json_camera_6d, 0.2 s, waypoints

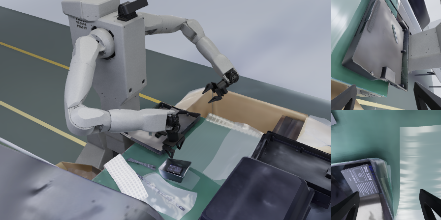R 50 217 1833, 11 81 57, 59 -52 62, 72. L 255 -78 2189, -79 60 -16, -54 -79 -30, 70. Camera 1309, 0 -83 -56
{"right": {"position": [0.050, 0.217, 1.833], "rotation": [-0.803, -0.266, 0.534, 0.586, -0.518, 0.623], "gripper": 0.072}, "left": {"position": [0.255, -0.078, 2.189], "rotation": [0.307, 0.150, -0.940, -0.537, -0.788, -0.301], "gripper": 0.070}}

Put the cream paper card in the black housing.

{"right": {"position": [0.076, 0.256, 1.785], "rotation": [-0.864, -0.143, 0.483, 0.478, -0.534, 0.697], "gripper": 0.074}, "left": {"position": [0.255, -0.077, 2.189], "rotation": [0.309, 0.152, -0.939, -0.535, -0.789, -0.304], "gripper": 0.072}}
